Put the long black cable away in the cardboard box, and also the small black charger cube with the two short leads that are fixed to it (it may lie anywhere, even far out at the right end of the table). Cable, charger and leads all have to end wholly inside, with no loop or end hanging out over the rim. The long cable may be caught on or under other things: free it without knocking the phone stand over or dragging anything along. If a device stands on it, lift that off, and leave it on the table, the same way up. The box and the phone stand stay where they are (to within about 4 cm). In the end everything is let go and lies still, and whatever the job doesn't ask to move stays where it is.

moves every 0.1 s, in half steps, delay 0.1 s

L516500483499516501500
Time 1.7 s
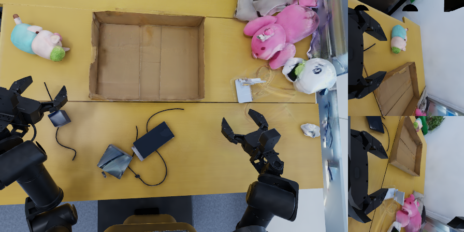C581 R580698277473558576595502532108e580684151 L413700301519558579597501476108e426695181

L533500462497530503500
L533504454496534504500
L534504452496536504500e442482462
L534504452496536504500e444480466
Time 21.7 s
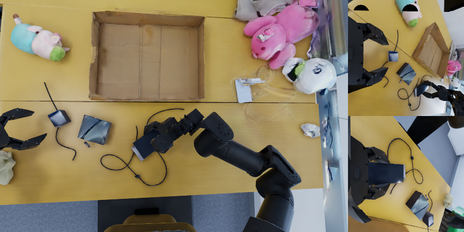C581 R502727244457585469441500581074e603669214 L403711261551580532553499415085e375651157

hold
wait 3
R503472500
R506446500
R504426504
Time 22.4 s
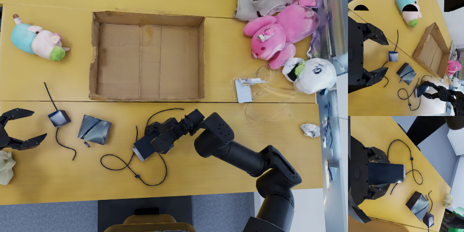C581 R503725243458585468441501581074e603668214 L403711261551580532553499415085e375651157

R504422507
R502450507
R497480506
R499496501
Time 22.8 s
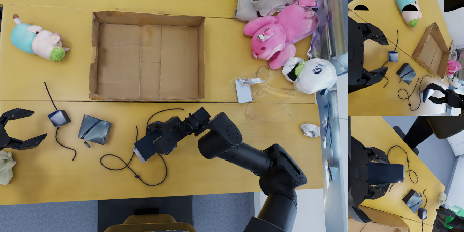C581 R504714244458585469441500581074e605665215 L403711261551580532553499415085e375651157

R499496501
R499496501
R499496501
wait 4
R527500501500504500490
R552500500501506499490
R569504499500508497490
R566504497500508497490
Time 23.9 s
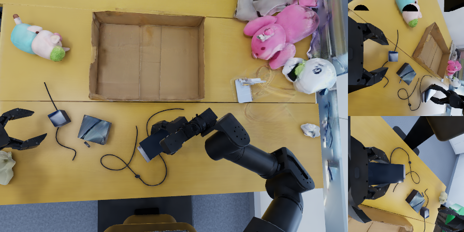C581 R510714244457585470443500582074e610662212 L403711261551580532553499415085e375651157

R568504498501508499490
R566504497501506499490
R571504498500508497490
R568504498500508497490
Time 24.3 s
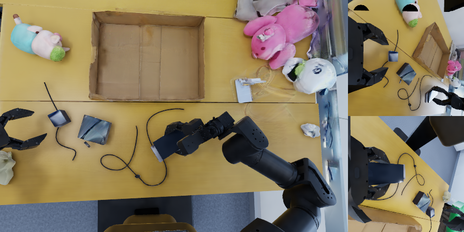C581 R522714244456586473447500585074e619656205 L403711261551580532553499415085e375651157

R568504498501508496490
R569504496501506496490
R571504495500506497490
R571506498500508497490
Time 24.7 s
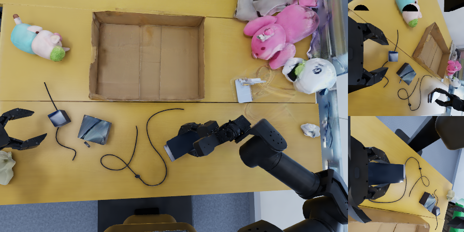C581 R536714244456587476452500588074e628642198 L403711261551580532553499415085e375651157

R575510499501510496490
R579512498500508497490
R572520496498506496490
R562528498498506496490
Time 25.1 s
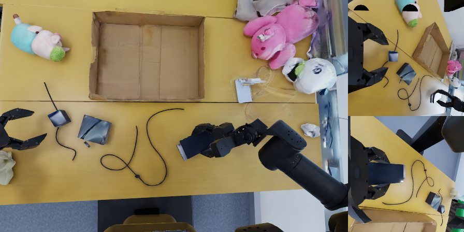C581 R550715244456587480457499590074e632627194 L403711261551580532553499415085e375651157

R542536493
R531538493499504499490
R517528494
R511524494
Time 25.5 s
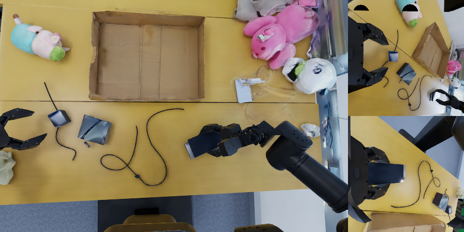C581 R557721244456588481460499591074e633622193 L403711261551580532553499415085e375651157

R511524497
R507524496
R504520496
R503518497
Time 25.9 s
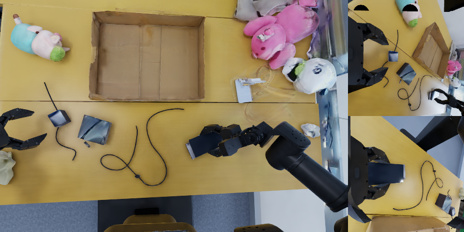C581 R559725244456588481460500592074e633624193 L403711261551580532553499415085e375651157

R504518498
R504518496
R505516494
R503510494497500500525
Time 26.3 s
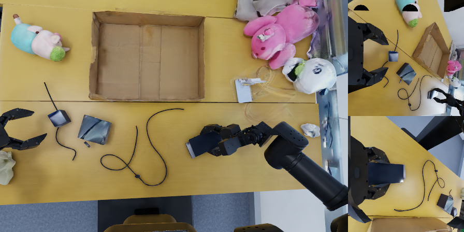C581 R560727244456588481460499592074e633626193 L403711261551580532553499415085e375651157

R501506496500502500525
R500504497500502500523
R504504493499500499512
R504506493
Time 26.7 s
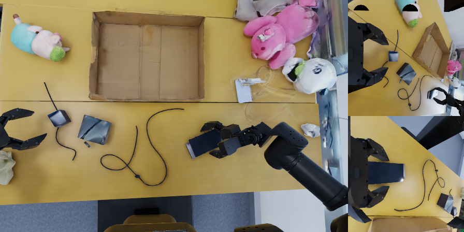C581 R559728244456588482461499592097e633627193 L403711261551580532553499415085e375651157

R503506494
R501504496
R503504497
hold
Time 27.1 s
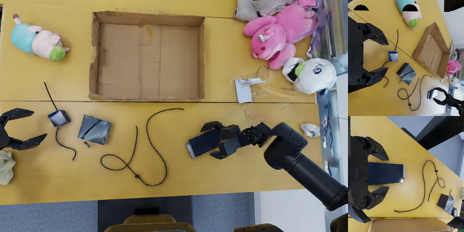C581 R559728243456588481460499592099e633626193 L403711261551580532553499415085e375651157

hold
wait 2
R507458504
R513416507
R501414501503494500460
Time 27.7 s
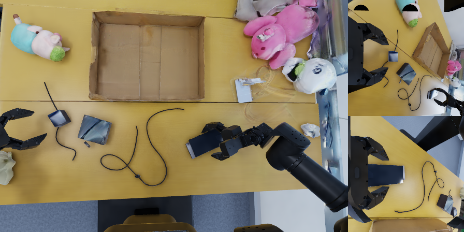C581 R560727242456587480461501592099e633624193 L403711261551580532553499415085e375651157

R487438490501490501460
R461466469497484503460
R446482461499480504473
R458492474500488503488
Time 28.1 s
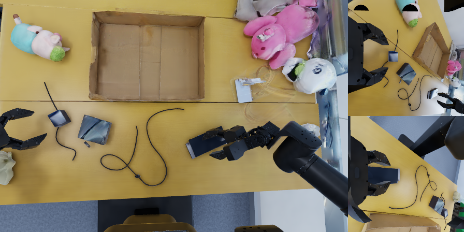C581 R557714239457587476454501589059e633615193 L403711261551580532553499415085e375651157

R461498474500488503495
R451502465500484503500
R436502454497480506500
R436502454497480506500
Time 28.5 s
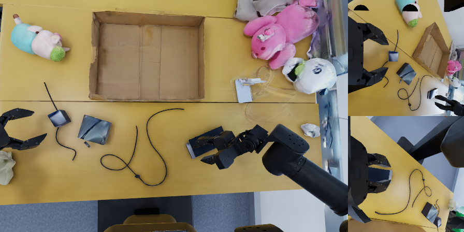C581 R549714232459586471445501583051e633622194 L403711261551580532553499415085e375651157

R436502457499480504500
R436502454499480504500
R435502452497482506500
R438502452497482506500
